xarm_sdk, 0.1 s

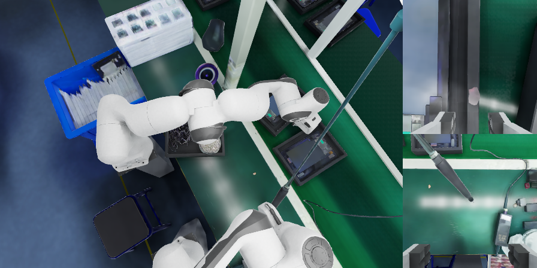R 334 -283 308, 2 -1 -100, 1 -100 1, 78. L 738 43 54, -1 0 -100, 25 -97 0, 32. Camera 174 -65 1072, 13 24 -96, 89 -46 0
right.set_servo_cartesian([334.2, -283.5, 308.3, 179.2, -1.2, 0.7])
right.set_gripper_position(850)
left.set_servo_cartesian([738.2, 43.4, 53.9, -179.8, 0.3, 14.4])
left.set_gripper_position(353)

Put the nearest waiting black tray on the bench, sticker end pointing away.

left.set_servo_cartesian([742.0, 41.2, 41.2, -179.8, 0.3, 13.8])
left.set_gripper_position(376)
